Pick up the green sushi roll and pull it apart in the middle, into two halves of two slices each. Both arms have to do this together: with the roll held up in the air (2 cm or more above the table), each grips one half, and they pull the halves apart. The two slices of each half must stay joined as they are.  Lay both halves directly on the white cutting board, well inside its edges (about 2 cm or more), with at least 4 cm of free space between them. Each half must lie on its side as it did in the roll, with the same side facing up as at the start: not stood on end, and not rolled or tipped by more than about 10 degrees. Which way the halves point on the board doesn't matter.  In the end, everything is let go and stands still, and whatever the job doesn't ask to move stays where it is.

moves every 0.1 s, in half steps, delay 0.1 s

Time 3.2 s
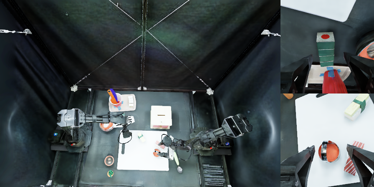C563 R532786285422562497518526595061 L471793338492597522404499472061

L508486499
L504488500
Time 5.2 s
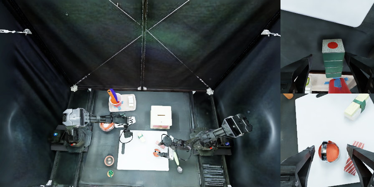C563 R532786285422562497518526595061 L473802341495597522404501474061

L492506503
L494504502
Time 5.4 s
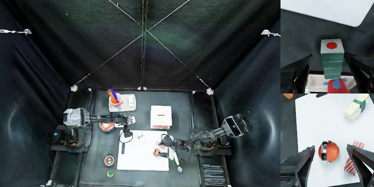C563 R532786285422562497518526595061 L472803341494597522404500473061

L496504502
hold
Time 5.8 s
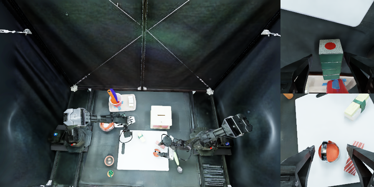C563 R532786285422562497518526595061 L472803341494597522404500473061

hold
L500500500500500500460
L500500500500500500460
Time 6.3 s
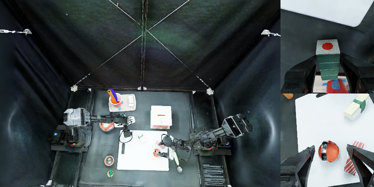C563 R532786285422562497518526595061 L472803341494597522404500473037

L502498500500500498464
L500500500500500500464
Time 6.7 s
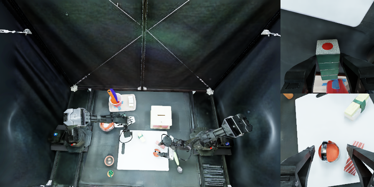C563 R532786285422562497518526595061 L471803341493597522404500473037

L514452443500508498490
L531438402500518496490
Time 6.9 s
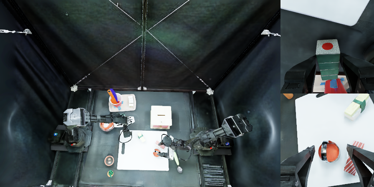C563 R532786285422562497518526595061 L470801340491597522404497472037

L546440363500528494490
L549448349500530494490
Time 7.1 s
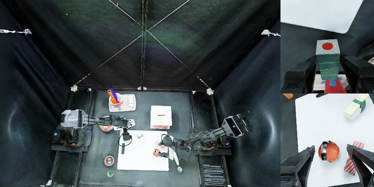C563 R532786285422562497518526595061 L472797329492597522402497479037

R498490502490504499500 L549456349500530494490
R496482502478510498500 L547462347498528494490
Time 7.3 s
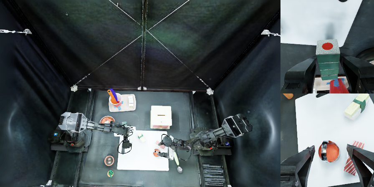C563 R532786285422563497518527594061 L476795316495597523401498487037

R479462515455524491500 L547470349498526494490
R458446527437536483500 L545480349498528496490
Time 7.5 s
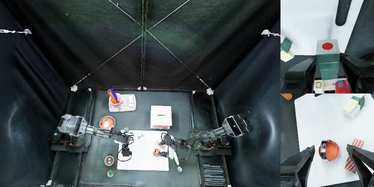C563 R532785286424565494526538589061 L479792304498597523400499495037

R435444535430544473500 L540484368500524496490
R423450537428546467500 L534486388500520498490
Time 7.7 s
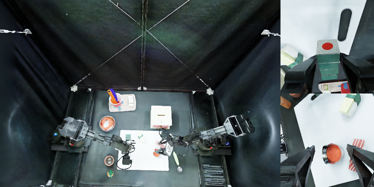C563 R528781290429569490542554573061 L482792292499597524400499502037

R418462528437540457500 L526486420498514498490
R412470524441536452500 L520488445498510496490
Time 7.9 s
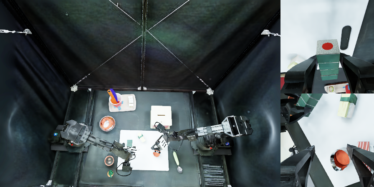C563 R521779293436575484559561552061 L483792285500597524400498507037

R411476514450532446500 L514490467498504496490
R407478507456530445500 L511490481
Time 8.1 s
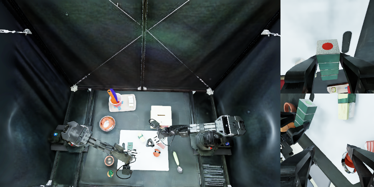C563 R514778294448582476575557534061 L484792283500597524400498507037

R408482499466526441500 L511488485
R408484497472524442500 L509488485
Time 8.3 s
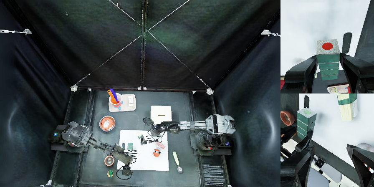C563 R506778294462587470587545519061 L484791283500597524400498507037

R410486496482526443500 L509488485
R410486496490528443500 L509490487
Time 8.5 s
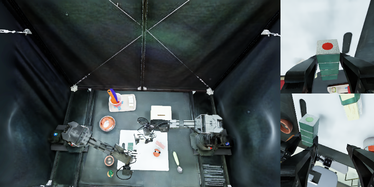C563 R499779294477591466596527507061 L484791283500597524400499507037

R424486495499524456500 L507492488
R438484492504518466500 L505494492
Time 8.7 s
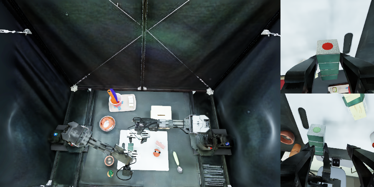C563 R492780295490594466599510497061 L485791282501597523400500508037

R455482489505512480500 L502496496
R469480488505508490500
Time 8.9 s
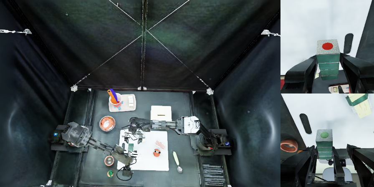C563 R488782295497595468600501492061 L485790281502597523400500508037

R481476491
R489472491
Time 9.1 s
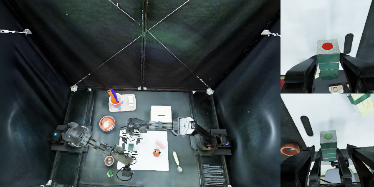C563 R487782295499595469599498490061 L485790281502597523400500508037

R493470489
R495470490500496506500
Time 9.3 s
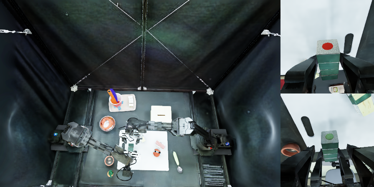C563 R487782295499595469599498490061 L485790281502597523400500508037

R493470489500496506500
R495474492
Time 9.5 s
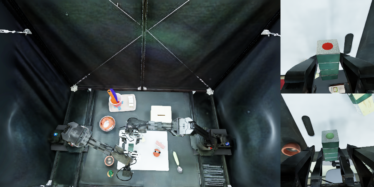C563 R486781294498595469600499490061 L485790281502597523400500508037

R496480496
R498486498
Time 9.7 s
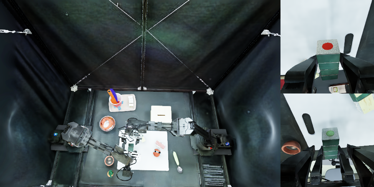C563 R486780294498595469600499491061 L485790281502597523400500508037

R498488498
R500488500
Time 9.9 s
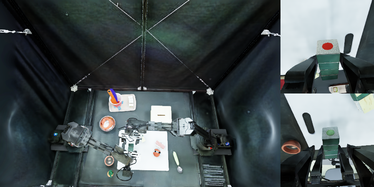C563 R486780294498595469600499491061 L485790281502597523400500508037

R500490500
R500490500
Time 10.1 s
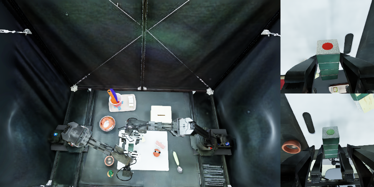C563 R486779294498595469600500491061 L485790281502597523400500508037

hold
hold
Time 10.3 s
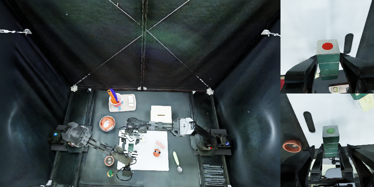C563 R486779294497595469600500491061 L485790281502597523400500508037

hold
hold
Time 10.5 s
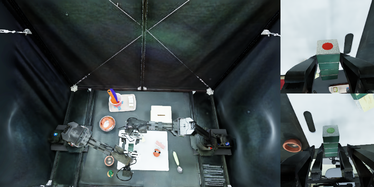C563 R486779294497595469600500491061 L485790281502597523400500508037

R501522490500498500500
R501540480500496500500
R504556470
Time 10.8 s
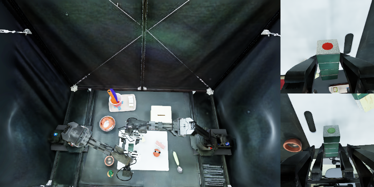C563 R485780293496595469600502492061 L485790281502597523400500508037

R507566464
R506562472
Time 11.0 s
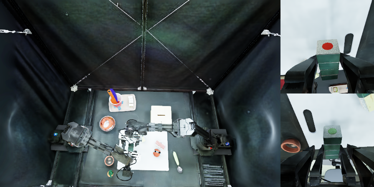C563 R485783290495595469600503493061 L485790281502597523400500508037

R507558482500498494500
R509546493501500492500
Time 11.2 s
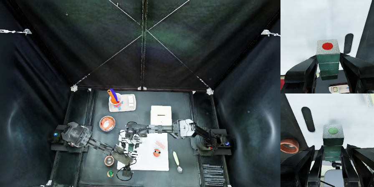C563 R485785288494595469600504493061 L485790281502597523400500508037

R510540499501500492500
R510536501499500492500
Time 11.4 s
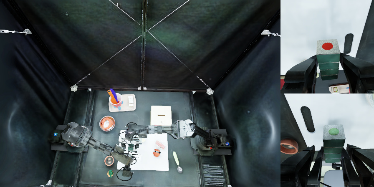C563 R485786287495595469600503493061 L485790281502597523400500508037

R510534501499500492500
R510532501501500492500
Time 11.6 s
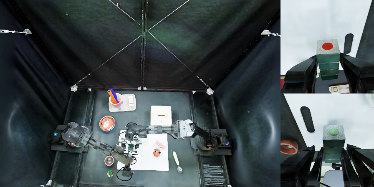C563 R485787287495595469600503494061 L485790281502597523400500508037

R510532501501502492500
R508524501
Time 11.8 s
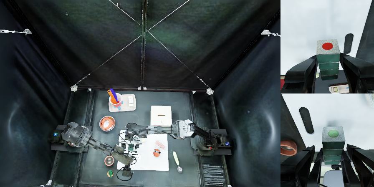C563 R485789287497595469600501494061 L485790281502597523400500508037

R504514500
R502508500
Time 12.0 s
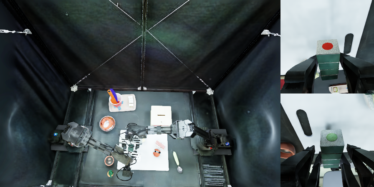C563 R486790287498595469600500494061 L485790281502597523400500508037

hold
hold
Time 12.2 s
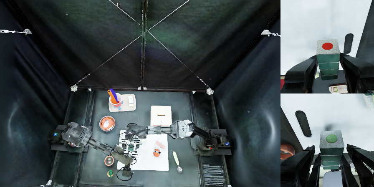C563 R486790287498595469600500493061 L485790281502597523400500508037

hold
hold
R500500500500500500460
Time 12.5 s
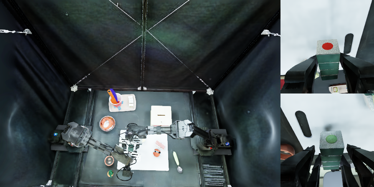C563 R486791287498595469600500493061 L485790281502597523400500508037

R500500500500500500460
R500500500500500500460
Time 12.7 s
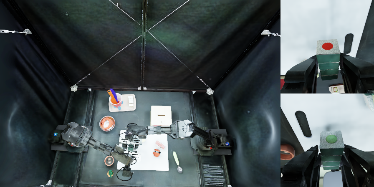C563 R486790287498595469600500493037 L485790281502597523400500508037

R500500500500498500464
R500500500500498500464
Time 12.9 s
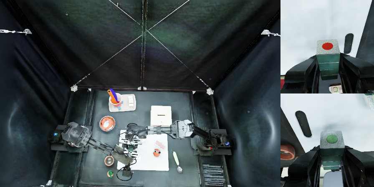C563 R486790287498595469600500493037 L485790281502597523400500508037

R500500500500500500464
R501500508 L499500492
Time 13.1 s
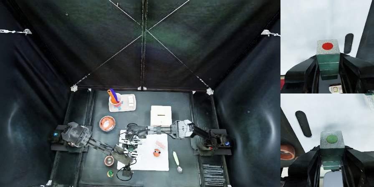C563 R486790287498595469600500493037 L485790281502597523400500508037

R501500516 L499500486
R502500526 L498500474
R503500536 L497498464
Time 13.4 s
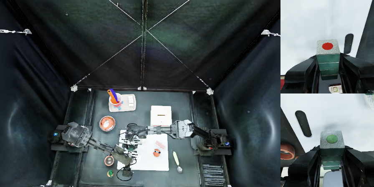C563 R486791287498595469600500494037 L485790281502597523400500507037

R503502544 L497504458
R504506554 L495506452
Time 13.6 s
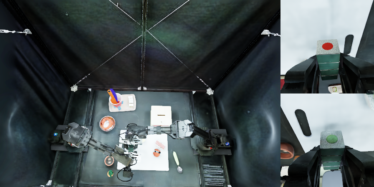C563 R486791287498595468600500495037 L486790279502597524400500507037

R502522552 L495524460
R500532530 L497534482
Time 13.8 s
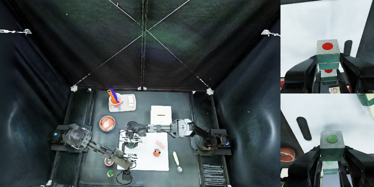C563 R487792294498595469600500493037 L485791274502597523400500509037

R499534510 L500536494
R500528504 L498534502
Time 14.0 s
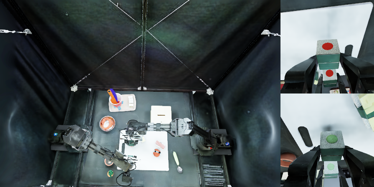C563 R487795295498595470600500493037 L486793273503597523400501509037

R500524502 L494532504
R500520502 L494530504
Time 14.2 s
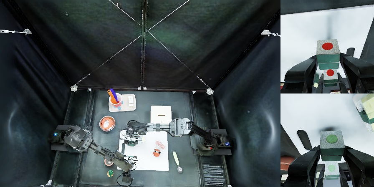C563 R487798295498595470600500493037 L486795273503597522400501508037

R500518502 L492530505
R500514502 L492528505
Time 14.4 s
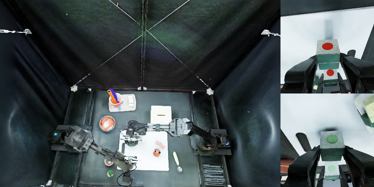C563 R487799295498595470600500493037 L486797273503597522400501508037

R500516502 L492526505
R500516502 L492526505
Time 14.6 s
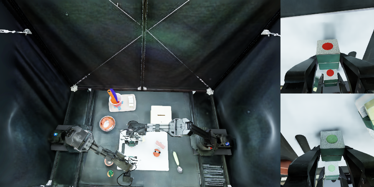C563 R487801295498595470600500493037 L486799273503597522400501508037

R500510502 L492520505
R500504502 L492516505
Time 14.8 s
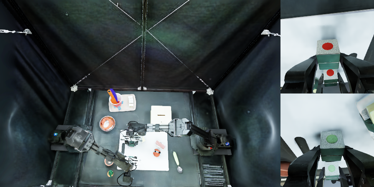C563 R487802295498595470600500493037 L486800273503597522400501508037

L492512505
L492510505
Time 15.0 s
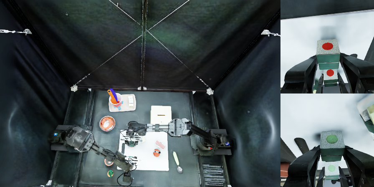C563 R487802295498595470600500493037 L486800273503597522400501508037

L492510505
L492510505
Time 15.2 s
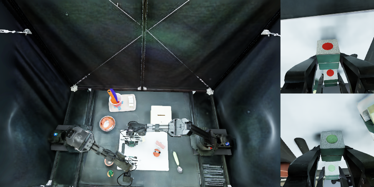C563 R487802295498595469600500493037 L485800273503597522400501508037

L494508504
L496504502
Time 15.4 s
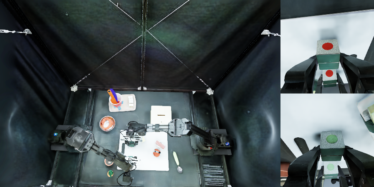C563 R487802295498595469600500493037 L485801273502597523400500508037

L498504502
hold
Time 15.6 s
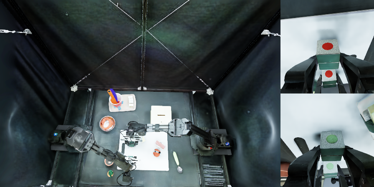C563 R487802295498595469600500493037 L485801274502597523400500508037

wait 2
R500498500500500500517 L500500500500500500517
R500498500500500500517 L500500500500500500517
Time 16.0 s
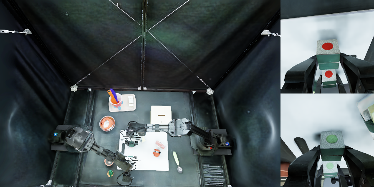C563 R487802294498595469600500493037 L485801274502597523400500508037

R500498500500500500515 L500500500500500500515
L500498500
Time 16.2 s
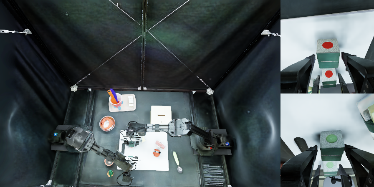C563 R487802294498595469600500493052 L485801274502597523400500508052

hold
hold
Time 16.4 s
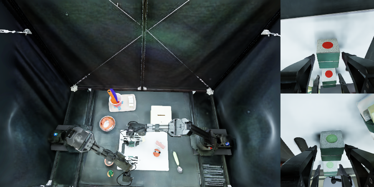C563 R487802294498595469600500493052 L485801274502597523400500508052

hold
R498476500 L500478500
R498454500 L500456500
R502420502 L496420502
